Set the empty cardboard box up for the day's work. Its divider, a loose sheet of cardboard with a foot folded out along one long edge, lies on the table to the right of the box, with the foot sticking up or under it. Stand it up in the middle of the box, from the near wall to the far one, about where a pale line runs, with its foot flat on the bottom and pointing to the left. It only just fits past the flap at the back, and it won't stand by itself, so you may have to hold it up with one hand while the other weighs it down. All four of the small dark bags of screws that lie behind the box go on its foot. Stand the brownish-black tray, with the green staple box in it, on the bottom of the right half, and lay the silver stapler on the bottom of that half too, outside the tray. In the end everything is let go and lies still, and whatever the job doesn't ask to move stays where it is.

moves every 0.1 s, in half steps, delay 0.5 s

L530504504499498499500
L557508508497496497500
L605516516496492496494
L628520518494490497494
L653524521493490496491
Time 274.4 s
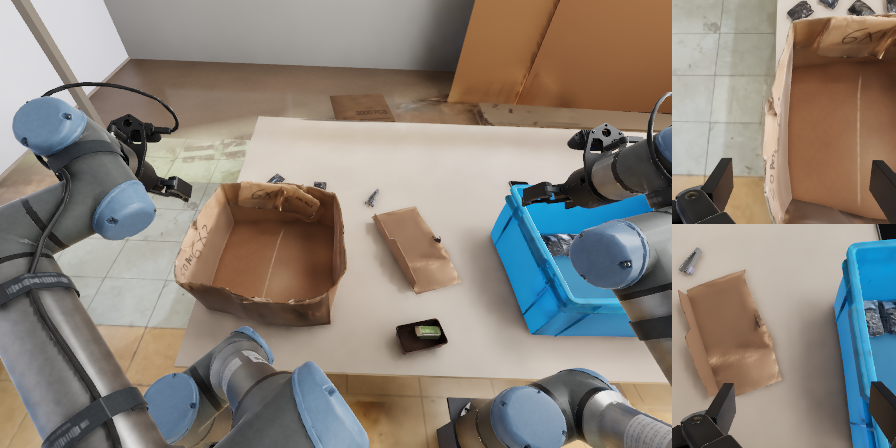C549 R620624371502586551600501494088 L414630380500588547600502495088

L653524521493490496500
L654522522494490494493
L652520522494488494500
L652520522494488494492
L653522521493488496500
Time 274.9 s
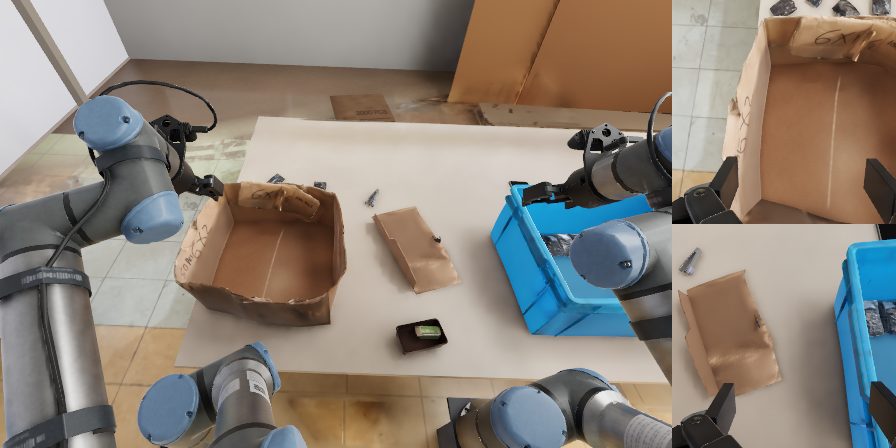C549 R620624371502586551600501494088 L436633383499590544600500501082

L654520522493490496492
L654520522493490496500
L654520522494490494492
L653522521494488494495
L653524521494488494492
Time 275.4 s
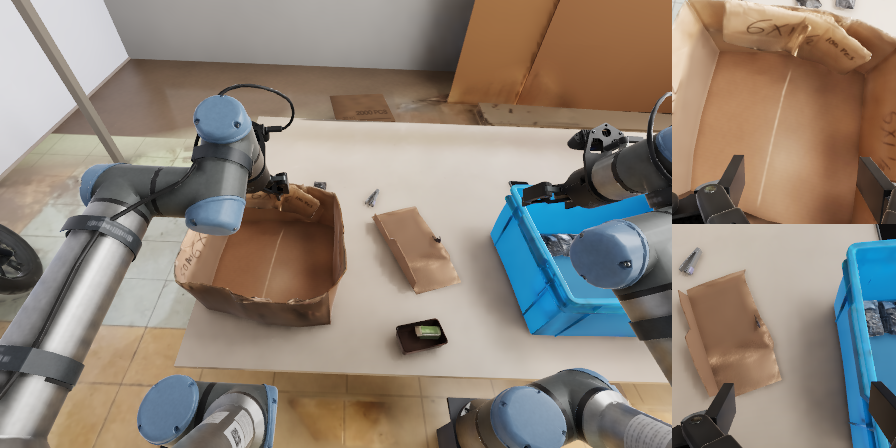C549 R620624371502586551600501494088 L471639388499592539599496510070

L653526521493488496500
L652536519493490496492
L649544519493490496495
L640562517494490494493
L635574514494490494500
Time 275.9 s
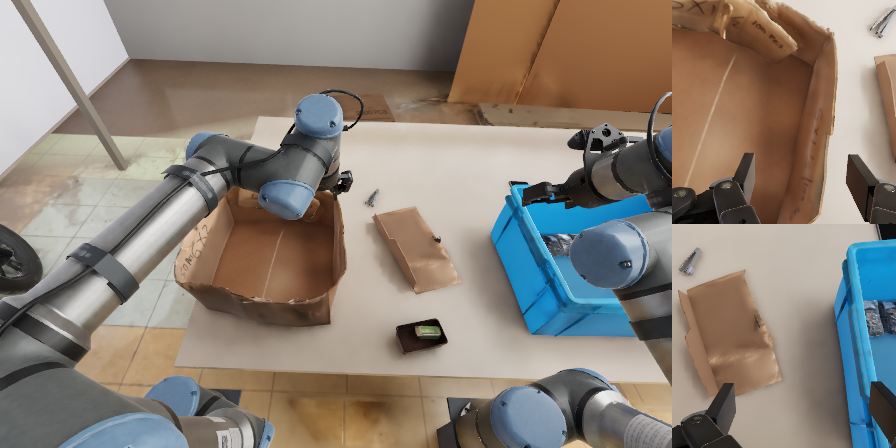C549 R620624371502586551600501494088 L506643393500594534598493519062

L616598510496492496500
L605612507496494496500
L582632502497496497500
L566642498496496499500
L549634495
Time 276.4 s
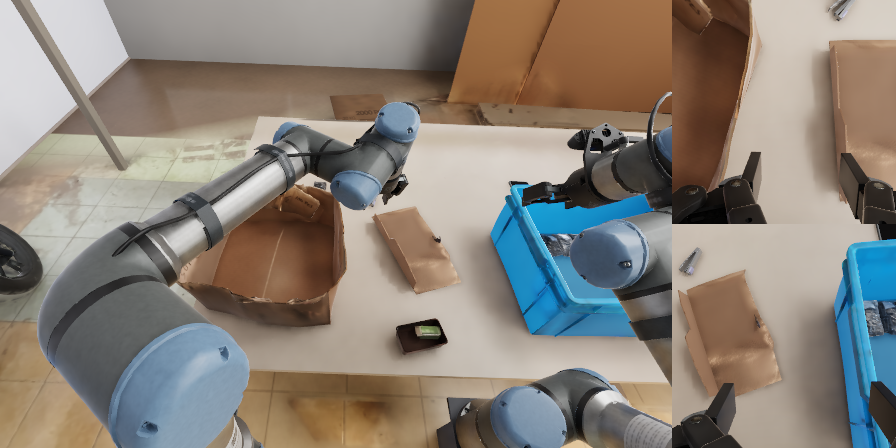C549 R620624371502586551600501494088 L539655397501595530596491527052

L545620497
L534590497499498499500
L525568497
L511534497
L506516497
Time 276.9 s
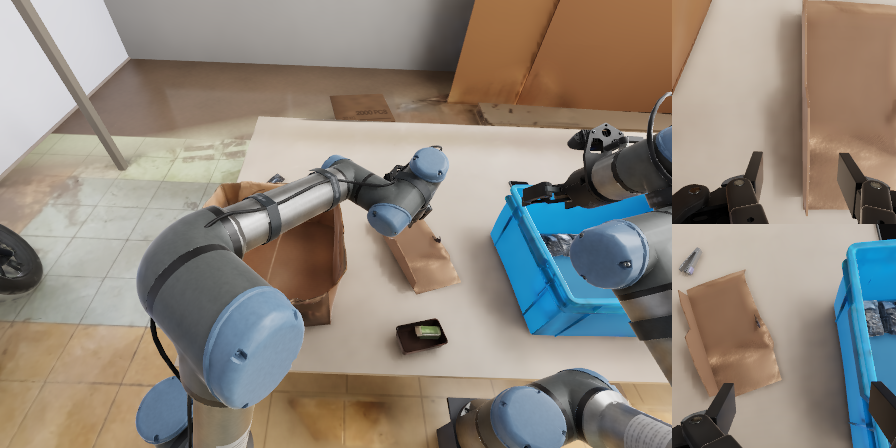C549 R620624371502586551600501494088 L557684398501596527594490531051

hold
hold
hold
L501520504
L500538508
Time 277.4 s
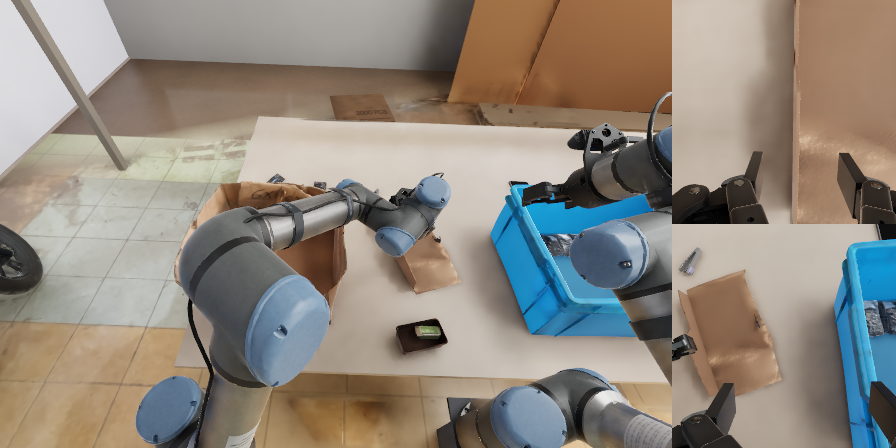C549 R620624371502586551600501494088 L562697398502596527594489532051

L500556514
L499558516
L500560517
L499558516
L499552516
L499546513501500499500
L499526510501500499460
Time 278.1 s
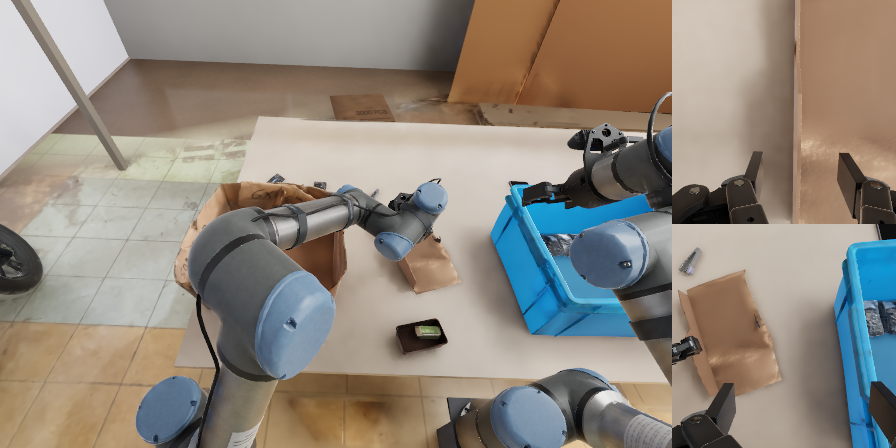C549 R620624371502586551600501494088 L563705399502596527594489532051

L499512504500500500460
L499500501500500500460
L499500501500500500466
L499500501500500500483
L499498501500500500489
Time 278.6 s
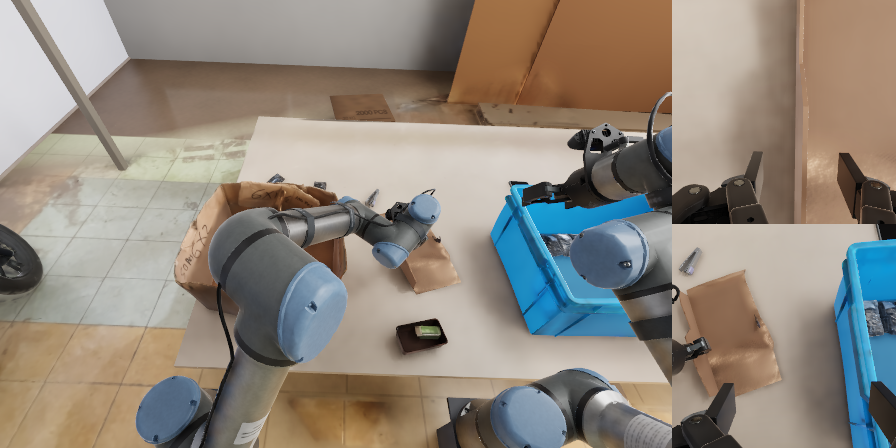C549 R620624371502586551600501494088 L563716402502596527594489532051

hold
hold
hold
hold
L500476500
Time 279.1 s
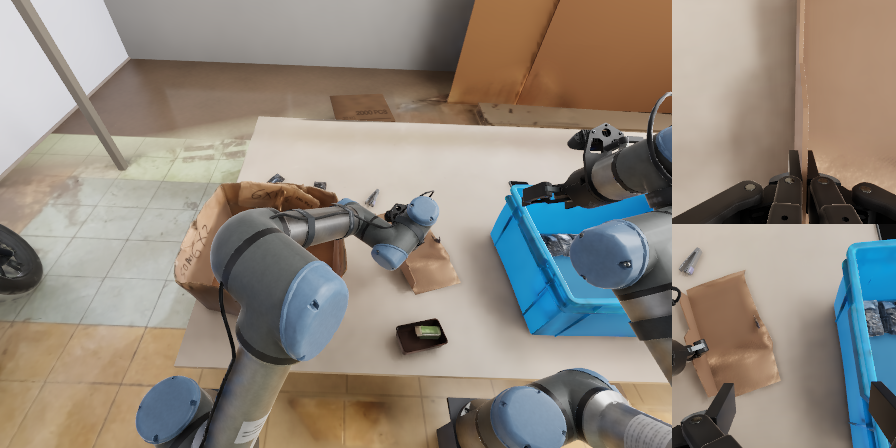C549 R620624371502586551600501494088 L562716402502596527594489532003

L500452500
L499408501
L499384501500500497497
R488504527494498511495 L485366507498506487497
R474508553486498523495 L473368510495512476497
R456514597476496541485 L451376519494522460497
R445518620471496553489 L439384522494528449497
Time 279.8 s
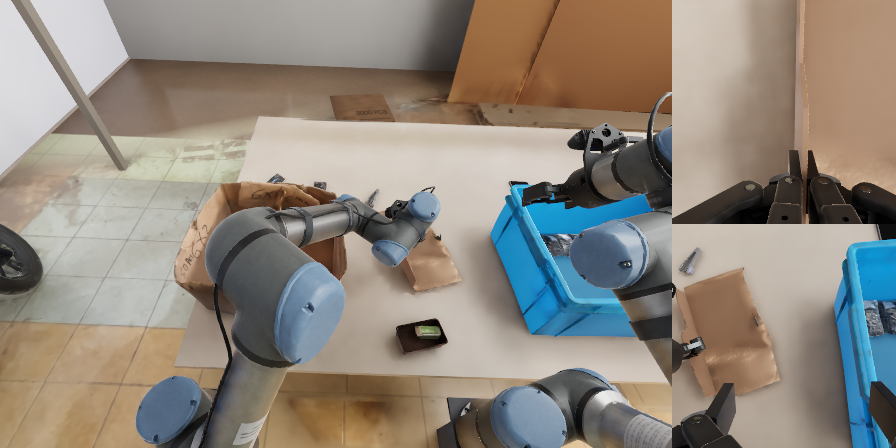C549 R620624371502586551600501494088 L562709402502596527594489532003

R437520639468494561479 L427394526494532441497
R435520641468494561488 L425398525494532441497
R435520641467494560479 L432414523494530446497
R435520641467494560489 L439424519494526452497
R441516627470494554482 L456446513495520465497
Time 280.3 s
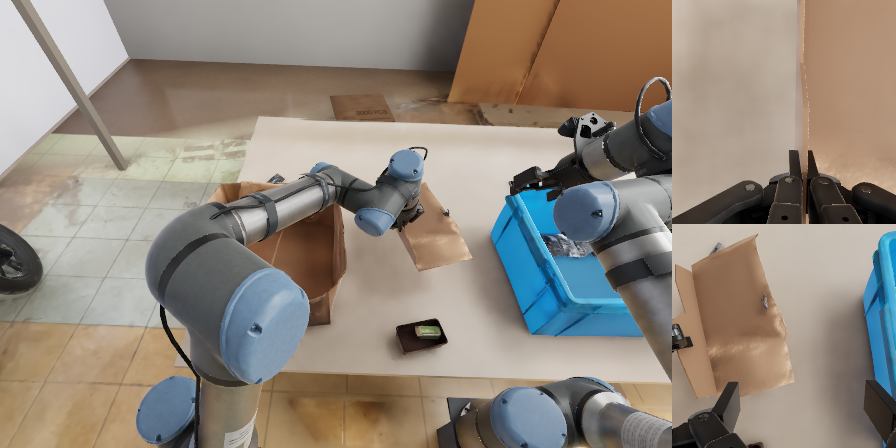C549 R614627386482590540597522495074 L555680405526594522593469522003

R448516614474496550491 L468458510495514473497
R463510584481496537488 L484480504498508487497
R473510565485498527495 L492492503500502494497
R488502533493498513500 L500498500
R495502514497500506500
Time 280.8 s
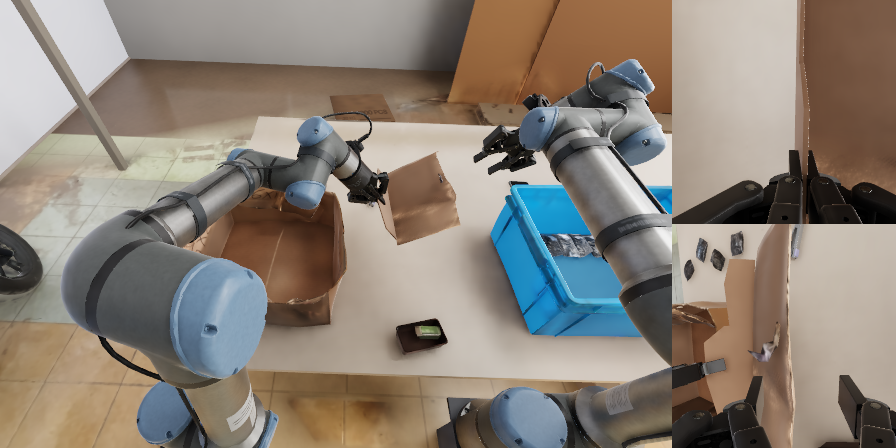C549 R599631417439578516577563488052 L540660410565575507575434505003

hold
hold
hold
hold
R483514503500500500494
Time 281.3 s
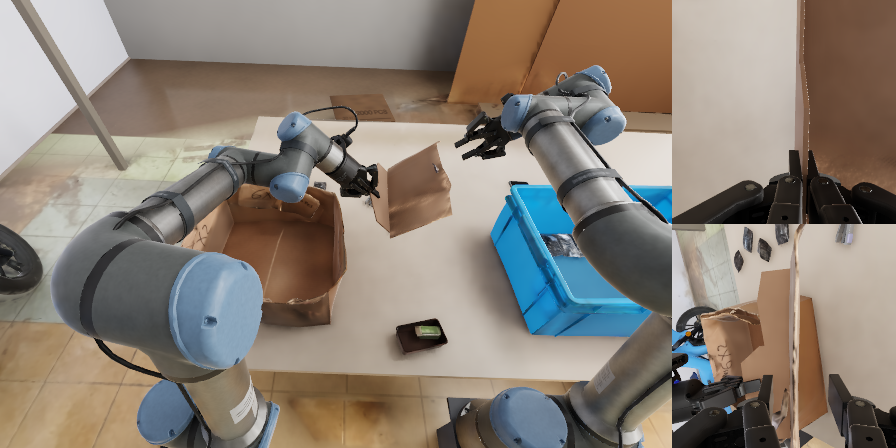C549 R593633430425566507564575481040 L538658411570572505571430503003

R466530503499500501494
R451544505499500501487
R448544505499502501493
R449542506500502500493
R453538505
R460534503
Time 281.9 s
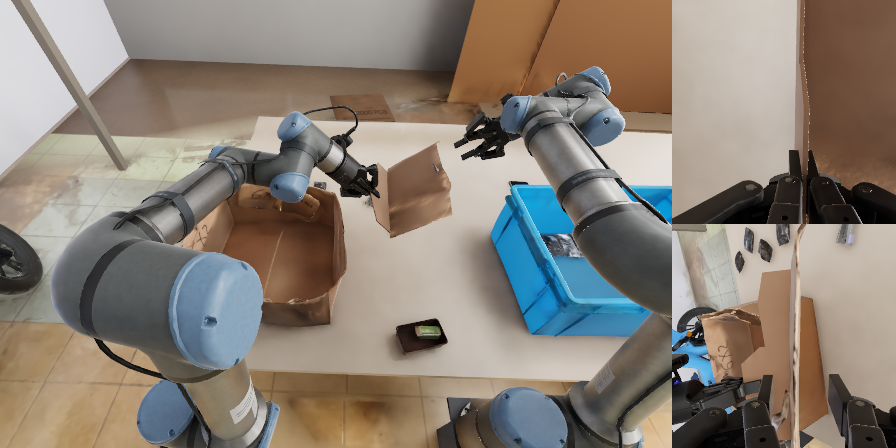C549 R590635431425566507564575481034 L538658411570572505572430503003

R465530502
R480518500500500500474
R492508500500500500474
R500504500500500500474
R500504500500500500488
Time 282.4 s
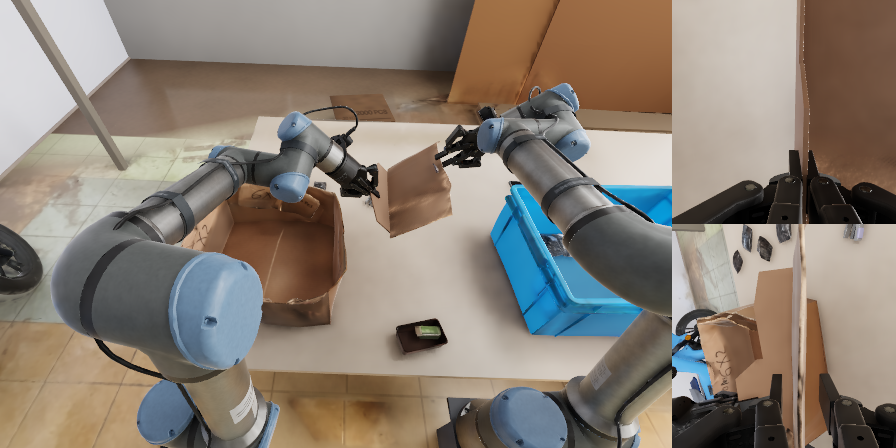C549 R581644432425565508563575481027 L538658411570572505572430503003

R500504500500500500495
R500502500500500500495
R500502500500500500495
hold
L500500500500500500540
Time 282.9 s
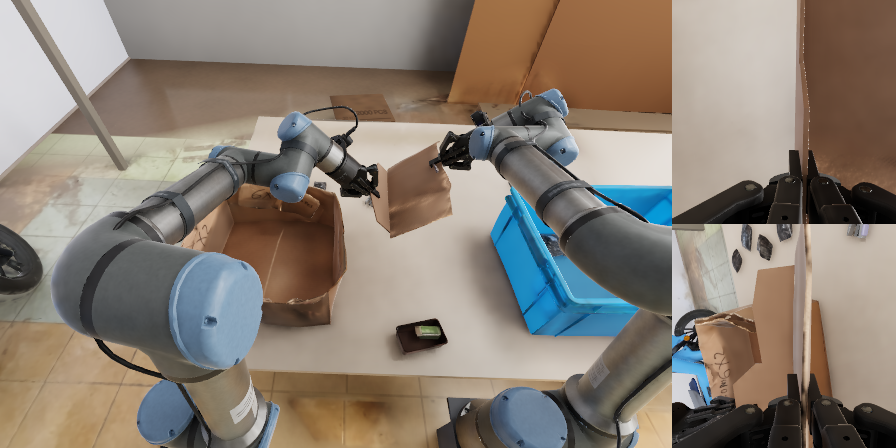C549 R577646432424565508563575481006 L538658411570572505572430503003

L500498500500500500540
L480478497500500500540
L460458498500500500527
L429446512501500504515
L417448528503500508500
L399472564510498521505
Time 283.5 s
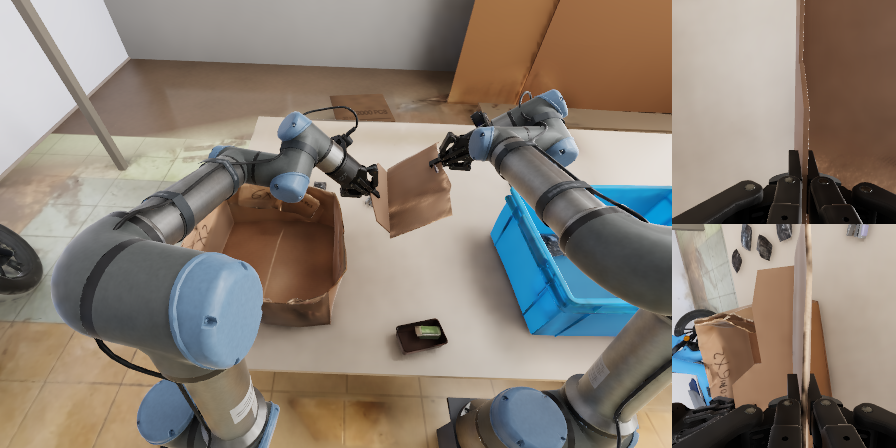C549 R577647432424565508563575481006 L538658411570572505572430503017

L392494590513498530500
L387514613515498537508
L385518615515498537505
R490490487500498486495 L387518616516496538508
R483482475501496473495 L387518616516496538505
